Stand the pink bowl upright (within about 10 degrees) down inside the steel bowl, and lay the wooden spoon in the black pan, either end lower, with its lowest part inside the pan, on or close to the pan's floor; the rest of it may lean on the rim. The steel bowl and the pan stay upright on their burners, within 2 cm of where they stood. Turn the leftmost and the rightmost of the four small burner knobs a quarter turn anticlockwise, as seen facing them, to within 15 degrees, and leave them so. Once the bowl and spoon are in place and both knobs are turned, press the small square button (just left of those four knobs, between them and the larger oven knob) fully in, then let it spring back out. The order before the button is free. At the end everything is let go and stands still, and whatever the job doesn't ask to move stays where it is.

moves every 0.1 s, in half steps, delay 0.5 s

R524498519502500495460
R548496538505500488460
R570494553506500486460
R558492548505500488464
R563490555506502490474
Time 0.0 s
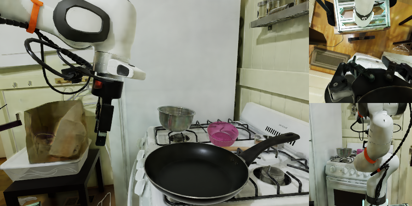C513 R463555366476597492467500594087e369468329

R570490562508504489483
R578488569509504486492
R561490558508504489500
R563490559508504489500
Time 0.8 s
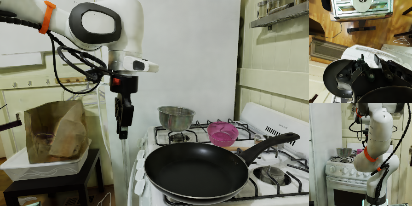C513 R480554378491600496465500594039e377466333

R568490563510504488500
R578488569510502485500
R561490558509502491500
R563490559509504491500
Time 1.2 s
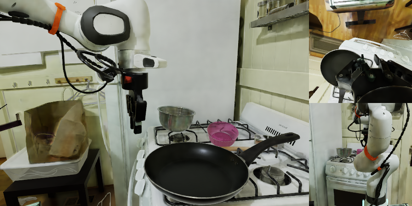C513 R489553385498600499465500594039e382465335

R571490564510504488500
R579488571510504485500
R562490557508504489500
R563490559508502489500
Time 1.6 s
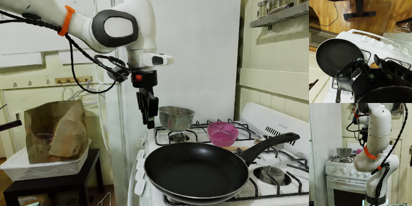C513 R498553392505600502465499594039e388464338

R572488561508502489500
R582486567509502486500
R566490555508502489500
R569492556507504487500
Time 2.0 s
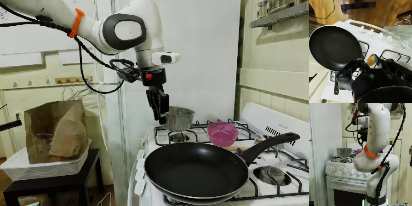C513 R508552400512599506465498594039e395464342

R574492558506504486500
R581490563507502483500
R566492551504502486500
R569496552503502489500
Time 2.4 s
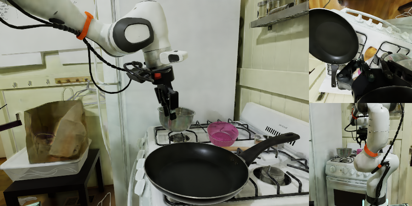C513 R516551407518598510465497594039e400464344

R575500555503502489500
R586502563504502486500
R570502551503502489500
R571510553502502495500
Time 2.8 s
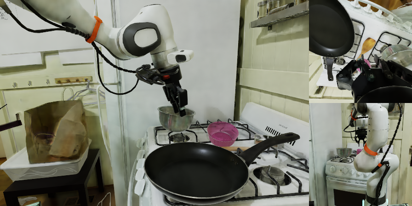C513 R525550415525596514465496594039e406465348

R575514555
R581516559
R570514551
R566516546
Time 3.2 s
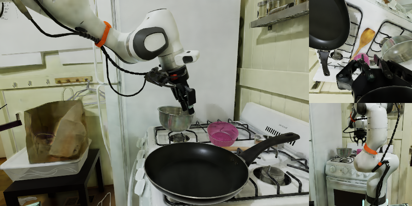C513 R534551422530594516465496593039e414467351

R558512541
R551510536
R544506531
R537504526
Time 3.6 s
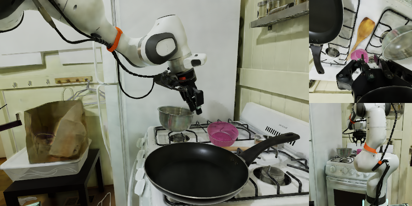C513 R543554428531594516464495593039e422471356

R532502521
R526500518
R522500515
R521500514
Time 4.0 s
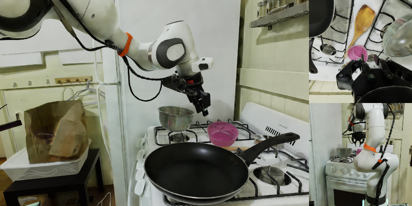C513 R550557434532593517464495593039e429475360

R520502512
R516500509
R512498505
R508496502
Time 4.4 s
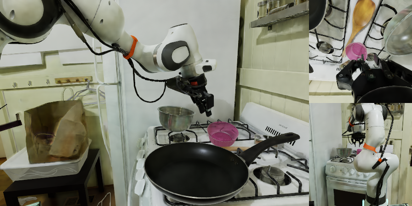C513 R553558436532593517464495593039e433477362

R505494502
R504494500
R504494500
R504494500
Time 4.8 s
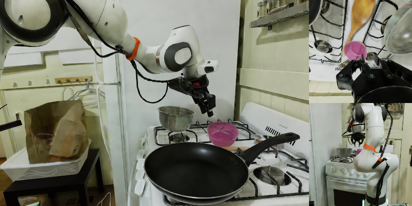C513 R555559438532593517464495593039e434478363

R503498501
hold
hold
hold
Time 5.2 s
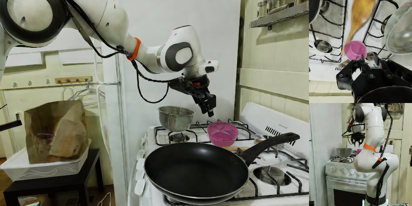C513 R555559438532593516465495593039e435479363

hold
hold
hold
R514520509501500506500
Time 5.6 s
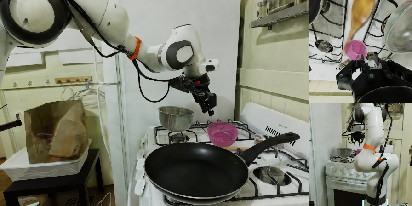C513 R556559438531594516465496594039e436479364

R526540515504498512500
R528542519504498512500
R529548521505498509500
R527546520506498506500
R519540519506498503500
R516532517506496503500
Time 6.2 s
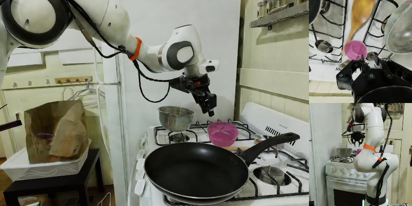C513 R556560438530594515466496594039e437481364

R513526516507496501500
R512520514507496501500
R512516514507496501500
R512516514509496500500
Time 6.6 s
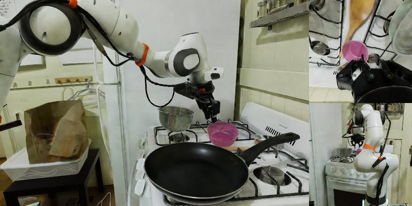C513 R560569440527595514466496594039e442486367

R512516514508496498500
R510512515508496498500
R509510513508496498500
R508506511508496498500
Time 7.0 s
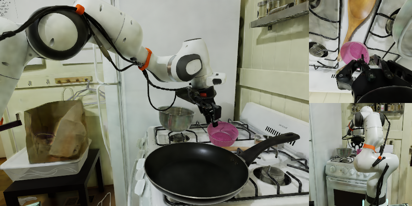C513 R561572440526596513467496594039e444488368

R507502512506496499500
R506500511506496499500
R506500511506496499461
R506500511506496499461
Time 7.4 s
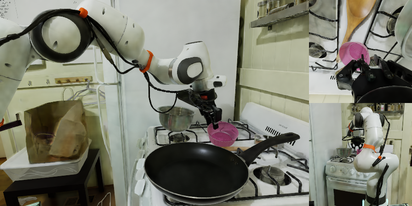C513 R561574441526596514467496594039e445489368

R505500509506496499463
R503500510507496501473
R503500505504498500482
R502500504504498500492
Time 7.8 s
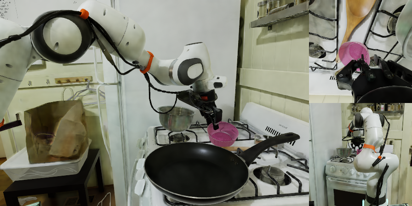C513 R562574441526596514467495594032e445489369

hold
hold
hold
hold
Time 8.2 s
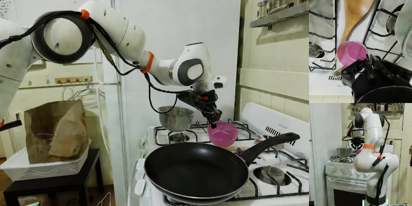C513 R562574442526595516466494594004e446489369

hold
hold
hold
R497502499
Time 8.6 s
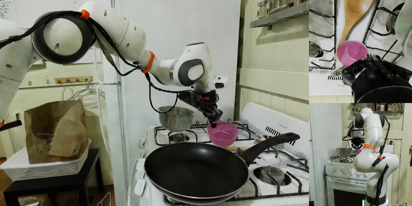C513 R563574442526595518465492593004e446489368

R497502499
R497502499
R497502499
R497502499
R497502499
R497502499
R497502499
R497502499
R496472500
R495442503
R486398508496496502497
R478358510495494503497
R465334512493494504497
R456326515493492504497
R432352530489488506497
R412378543488484507497
R407422547488486507497
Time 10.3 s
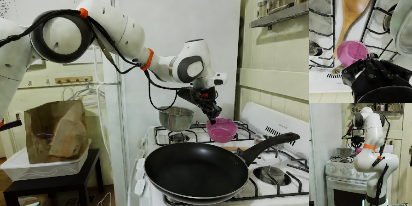C513 R561563445526595519463491593004e444487368

R413454545487486505497
R421474535487488505497
R447482515486494503497
R448484510485494501497
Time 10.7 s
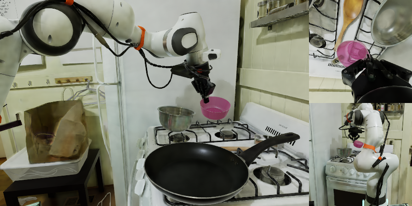C513 R550543452522596519456492590004e439484368

R445482511485494501497
R435480519485494501497
R448478510486496499497
R447484510486496499497
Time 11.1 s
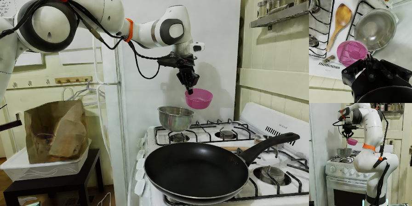C513 R537541462517597518449492586004e435482371

R444490510484494500497
R439498512484494500497
R452524503485498497497
R468550492486502496497
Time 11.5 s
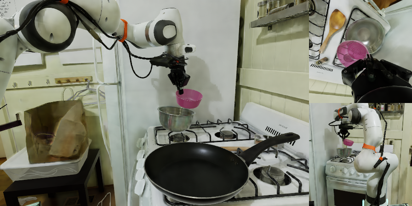C513 R527541469513598517444493582004e433482373

R487546480488506495497
R505554470492508493497
R514556467494508492497
R519548467494508492497
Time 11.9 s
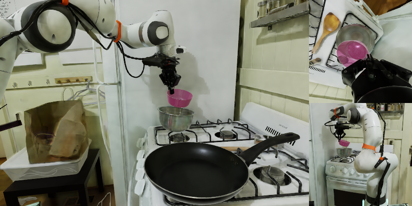C513 R518543475510598515439494579004e432482374

R520544465494508492497
R521538466494508492497
R521532468494508492497
R522518473494508492497
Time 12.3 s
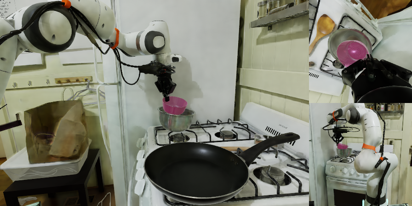C513 R515553476509599513438495578004e431482375

R521514475495508491497
R522510477495508491497
R522510477494508492497
R523508476494506492497
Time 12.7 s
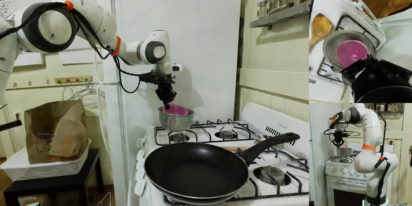C513 R515562474508599513438495579004e431482374

R524506478494506492497
R525508480495506491497
R525508480495506491497
R524504481494506492497
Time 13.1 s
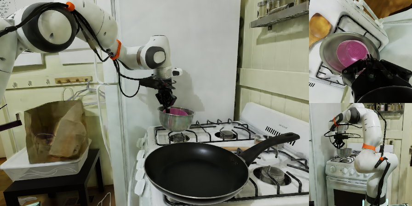C513 R515567473508599513439495579004e432482374

R524500481494506492497
R521500480494506492497
R521500480494506492497
R521500480494506492497
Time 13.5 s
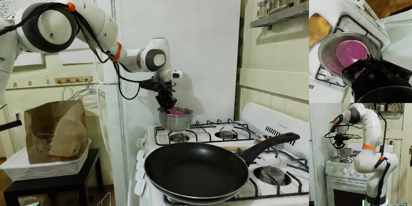C513 R516569473509599513439495579004e432482374

R521500480494506492497
R517498484494506494497
R510496490496506497497
R504496495
R501496497
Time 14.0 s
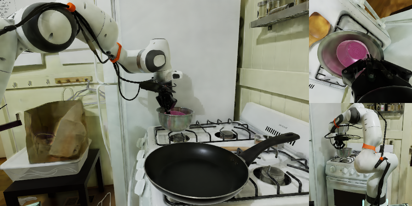C513 R516569472510599513439496579004e432482374

R500496500
R500496500
R500496500
R500496500
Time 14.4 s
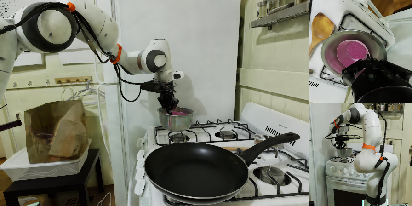C513 R518569470513599511441499581004e432482374

R498496501
R498496501
R498496501
R498496501
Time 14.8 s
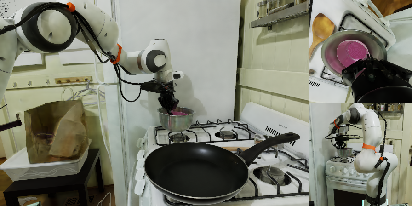C513 R518569470513599510441499581004e432482374

R498496501
hold
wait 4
R500500500500500500514
R500498500500500500514
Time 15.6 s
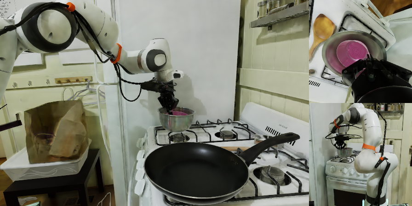C513 R518569470513599510441500581004e432482374

R499496498500500500514
R499496498
R501496497
R500494496
R499480498
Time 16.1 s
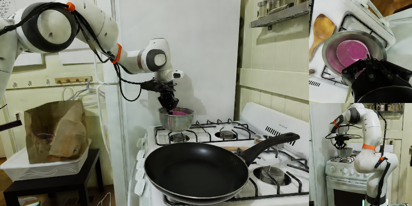C513 R518568470513599510441500581014e432482374

R497466499
R497442499
R497424499
R507408487501504502526
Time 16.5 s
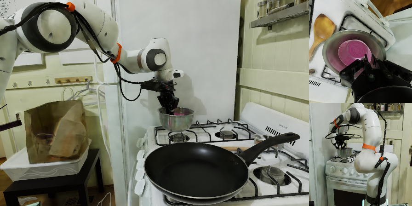C513 R519568470513599510441500581018e432482374

R514398475501510502526
R532426453502522504523
R543458436501532506514
R542488439501532506506
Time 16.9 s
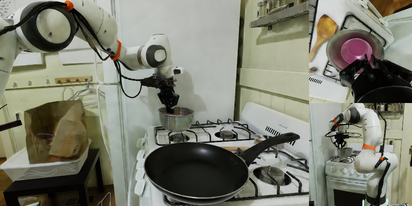C513 R519562470513599509441500581018e431481374

R544506438502534508500
R544510438504536507500
R540510442504534507500
R542508439505536509500
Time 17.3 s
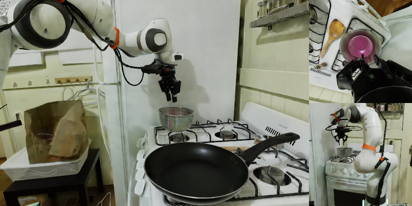C513 R524548462514599506451502587044e430480372

R545508435505538509500
R541506442504534507500
R546508441504536507500
R548512440504538507500
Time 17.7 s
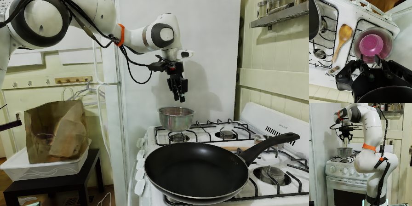C513 R530548453514599503465502594044e431480370

R545514449504534507500
R548528449506534508500
R548540449506534508500
R543542457506528506500
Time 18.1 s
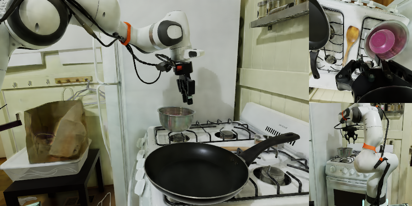C513 R537548442513599500482502598044e433480368

R541556462505518504500
R538568468505510504500
R538576473505506502500
R532568483507502501500
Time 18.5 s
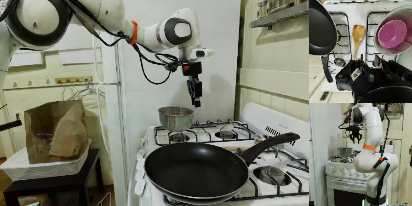C513 R544550431511599498500502600044e436481367

R526566486509500500500
R521558489509498500500
R517554489509498500500
R513548491507496501500
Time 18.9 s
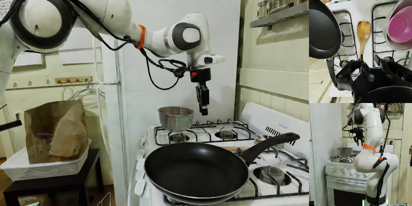C513 R549558423508600496508504600044e439483366

R512544493507496501500
R512538496507496501500
R510534497509496500500
R510532497509494500500
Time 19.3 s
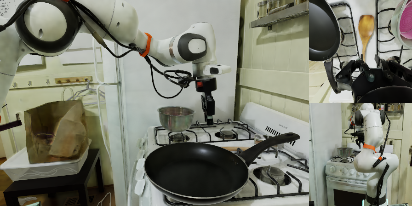C513 R552565420508600496510503599044e441484366

R510532497508494498500
R509532495506496499500
R506528499506496499500
R505522502507496501500
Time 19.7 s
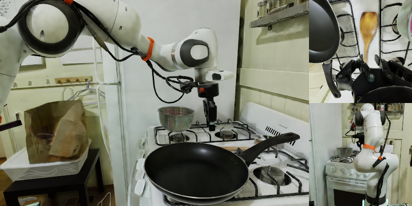C513 R553569419508600496510504599044e442485366

R505518502506496499500
R506516503508496498500
R506516503508496498500
R505516502507496501500
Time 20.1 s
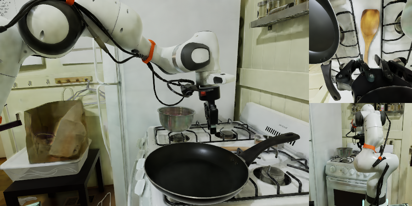C513 R554571418508600496510503599044e443485366

R503514501505496502500
R501508502
R501504502
R500500504
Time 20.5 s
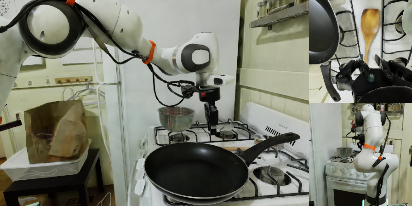C513 R554572418509600497510503599044e443486366

R497498504
hold
hold
hold
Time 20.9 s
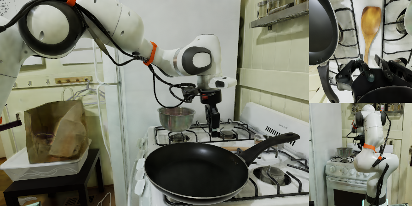C513 R555574418508600499509501600044e443486365

hold
hold
hold
R500522500
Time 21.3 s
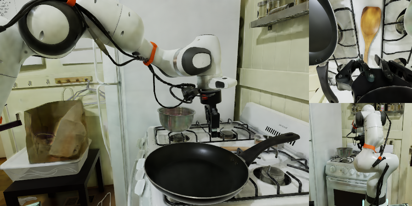C513 R554574418508600499508500600044e443486365

R500540500500504500500
R500544500
R500550500
R500546500
R501540502
R501534502
R501530502
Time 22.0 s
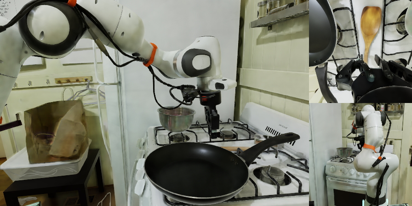C513 R554577418508600499508500600044e444486365

R501526502
R501526502
R501524502
R501522502
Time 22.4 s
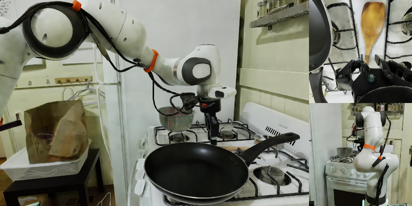C513 R554583418508600499508500600044e445487366

R501518502
R501514502
R501510502
R501508502
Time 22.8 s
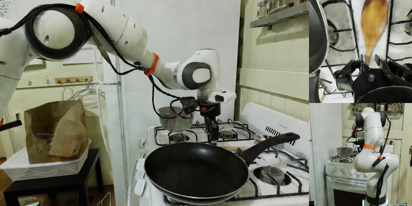C513 R554586418508600499508500600044e445488366

R501506502499504498460
R500506500499504498460
R500504500499504498460
R500502500499502498468
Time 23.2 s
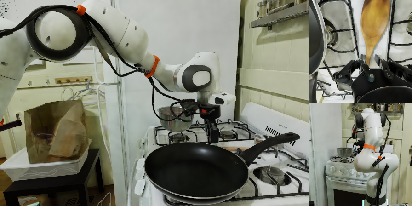C513 R554587418508600499508500600044e446488366

R500502500499500498478
R500500500499500498478
R500502500498500501478
hold
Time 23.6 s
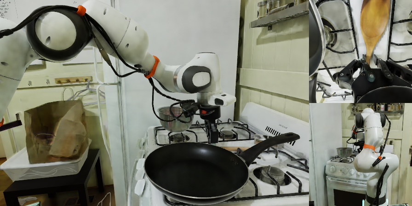C513 R554588418508600500510500600023e446488367

hold
hold
hold
hold
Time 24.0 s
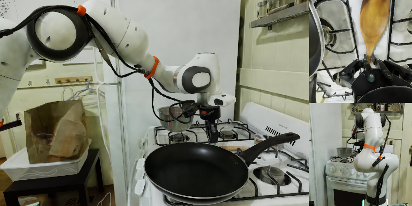C513 R554588419508600500510500599023e446488367

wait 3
R499456498
R499412498
R504370498
R503340496
R497336474502500495490
R492344455501502493490
R485390429500502491490
R479432409500504491490
